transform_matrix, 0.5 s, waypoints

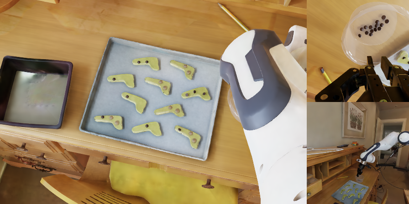R 678 -206 76, 29 21 -93, -56 83 1, 16. Camera 323 -14 843, 36 3 -93, 8 -100 0
matrix: -0.775 -0.559 0.295 0.678 -0.518 0.829 0.208 -0.206 -0.361 0.009 -0.933 0.076; gripper: 0.016

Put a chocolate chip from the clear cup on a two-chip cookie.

matrix: -0.799 -0.550 0.242 0.677 -0.526 0.835 0.161 -0.208 -0.291 0.001 -0.957 0.027
